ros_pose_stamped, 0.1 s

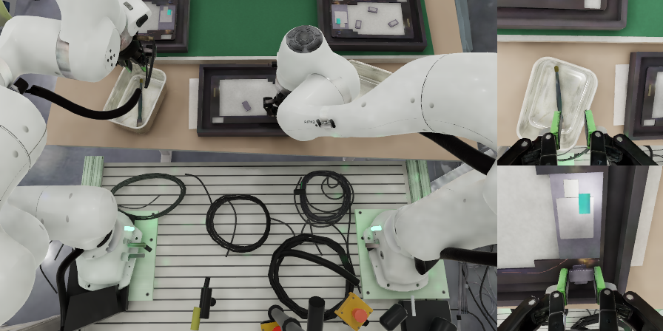R 298 -97 37, 0 0 -100, 2 -100 0, 28. L 378 286 159, 17 0 -99, 1 -100 0, 27. Camera -144 10 973, 31 0 -95, 0 -100 0
right_pose: {position: {x: 0.2985, y: -0.0965, z: 0.0375}, orientation: {x: 1.000, y: 0.010, z: 0.000, w: 0.001}}
right_gripper: {position: 0.0280}
left_pose: {position: {x: 0.3777, y: 0.2865, z: 0.1588}, orientation: {x: 0.996, y: 0.003, z: 0.084, w: 0.001}}
left_gripper: {position: 0.0268}

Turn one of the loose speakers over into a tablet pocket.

right_pose: {position: {x: 0.2994, y: -0.0970, z: 0.0377}, orientation: {x: 1.000, y: 0.010, z: -0.001, w: 0.001}}
right_gripper: {position: 0.0045}
left_pose: {position: {x: 0.3777, y: 0.2865, z: 0.1587}, orientation: {x: 0.996, y: 0.003, z: 0.084, w: 0.001}}
left_gripper: {position: 0.0267}
